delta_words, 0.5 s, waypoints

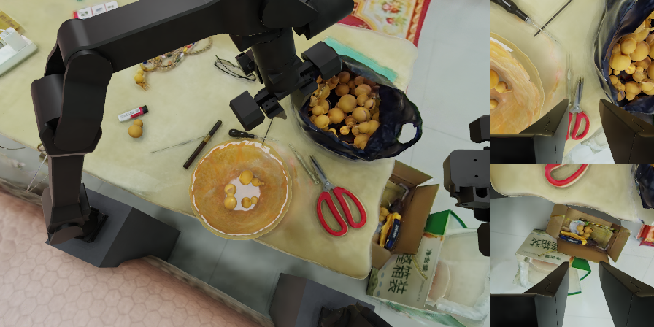R 337 379 101, 6 100 8, 20 -9 98, 25. L 83 401 275, 30 95 0, 84 -26 47, 26. Camera 568, -1 92 38, 100 1 0

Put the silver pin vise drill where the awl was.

R right 0 tipaway 0 open 1 L left 5 up 5 away 3 tipright 1 open 1
